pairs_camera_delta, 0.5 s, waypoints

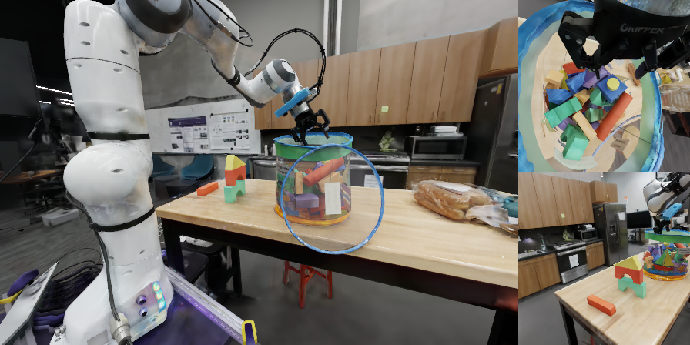R 220 -108 702, 42 90 -11, 70 -40 -59, 80. Camera 308, -4 -98 -21

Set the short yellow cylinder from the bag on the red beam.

position x=+7 y=+13 z=+4 rotation rx=-0.9 ry=-1.3 rz=+0.7 grip=-1
